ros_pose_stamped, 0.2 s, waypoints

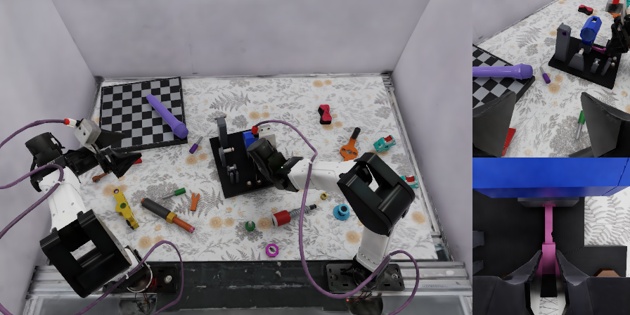R 333 -41 39, 69 18 -70, 24 -97 -1, 14. L 299 323 236, 65 -76 -9, -76 -65 1, 79. Camera -181 24 963, 51 2 -86, 0 -100 -2
right_pose: {position: {x: 0.3335, y: -0.0407, z: 0.0389}, orientation: {x: -0.916, y: -0.111, z: -0.382, w: 0.050}}
right_gripper: {position: 0.0136}
left_pose: {position: {x: 0.2992, y: 0.3228, z: 0.2357}, orientation: {x: 0.673, y: -0.303, z: 0.611, w: 0.286}}
left_gripper: {position: 0.0785}

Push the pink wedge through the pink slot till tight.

right_pose: {position: {x: 0.3474, y: -0.0369, z: 0.0381}, orientation: {x: -0.916, y: -0.112, z: -0.382, w: 0.050}}
right_gripper: {position: 0.0000}
left_pose: {position: {x: 0.2992, y: 0.3228, z: 0.2358}, orientation: {x: 0.673, y: -0.304, z: 0.611, w: 0.286}}
